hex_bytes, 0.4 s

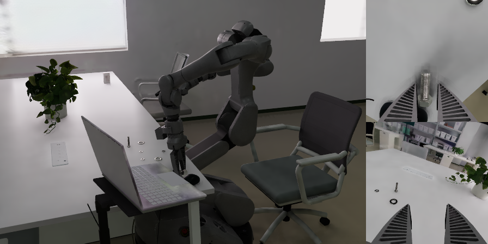R -127 621 2098, -85 41 -34, -47 -31 83, 75. L -12 794 1543, 13 99 -8, 50 0 87, 42. Camera 817, 0 34 94, 100 0 0

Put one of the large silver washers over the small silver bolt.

7A1785984C647837AC9F57907E656780680C8039CA
